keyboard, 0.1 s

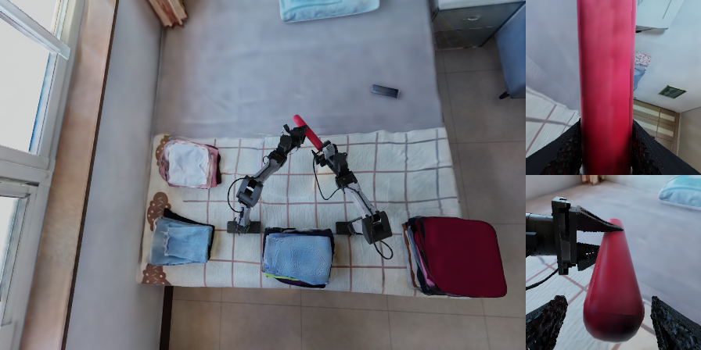R 116 1237 400, -49 37 79, 85 1 52, 76. L 50 1262 515, 66 23 71, 0 -95 31, 39. Camera 1459, -14 97 21, 99 14 0

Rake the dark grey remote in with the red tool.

R> x1 L> x39
